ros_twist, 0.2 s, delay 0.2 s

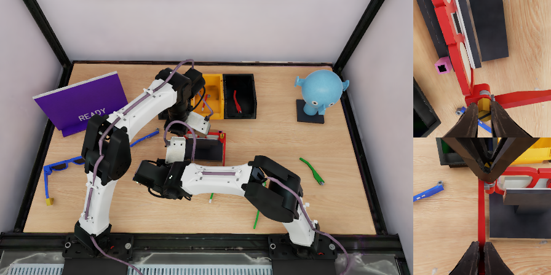R 260 78 106, 81 -1 -59, -2 -100 -1, 5. L 339 69 124, -1 0 -100, -97 25 1, 11. Camera -164 -6 964, 50 -1 -87, 0 -100 1

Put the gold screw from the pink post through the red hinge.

right_twist: {linear: {x: -0.003, y: -0.001, z: 0.000}, angular: {x: -0.01, y: -0.01, z: 0.00}}
right_gripper: {position: 0.000}
left_twist: {linear: {x: -0.002, y: 0.001, z: -0.002}, angular: {x: -0.02, y: 0.04, z: 0.03}}
left_gripper: {position: 0.025}
